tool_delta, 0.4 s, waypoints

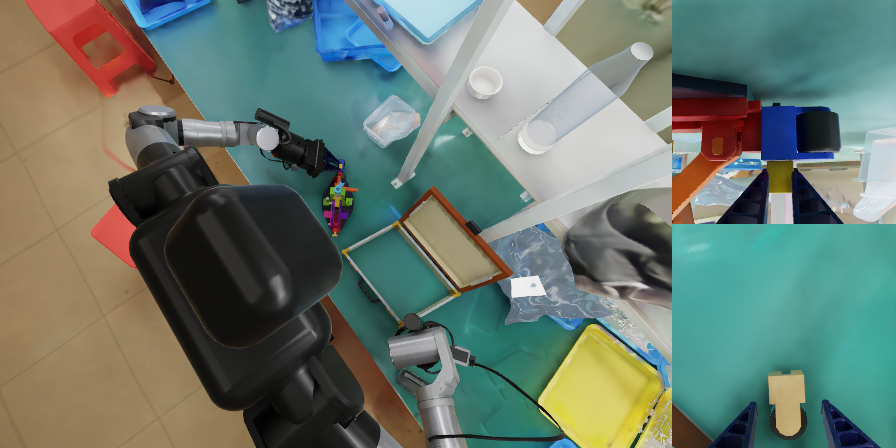R 269 977 -135, 39 91 -12, -30 0 -95, 41. L 5 988 429, 77 64 -7, 9 0 100, 16. Camera 1044, 0 97 23, 100 0 0

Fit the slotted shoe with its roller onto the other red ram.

R493499517500500499501 L502499500500501500496
